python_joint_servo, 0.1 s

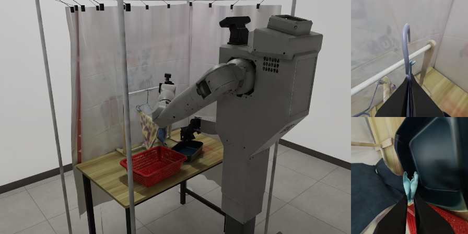R joints -5 -10 23 90 -105 25 -51, 607 -106 127, 62 0 -79, -78 8 -62, 12. L joints 51 11 -55 -68 40 26 -9, 832 -133 436, 82 -48 -32, -55 -83 -14, 4. Torso joints -153. Base. Camera -846 1181 1005, 72 -60 -34, -64 -77 0
right.servo_j([-0.092, -0.175, 0.396, 1.562, -1.828, 0.441, -0.882])
right.gripper.move(0.012)
left.servo_j([0.898, 0.188, -0.956, -1.188, 0.696, 0.448, -0.161])
left.gripper.move(0.004)
torso.move(-0.153)
base.move(0.000, 0.000, 0.000)

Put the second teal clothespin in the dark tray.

right.servo_j([-0.093, -0.177, 0.396, 1.562, -1.831, 0.443, -0.882])
right.gripper.move(0.000)
left.servo_j([0.902, 0.188, -0.957, -1.190, 0.698, 0.454, -0.168])
left.gripper.move(0.000)
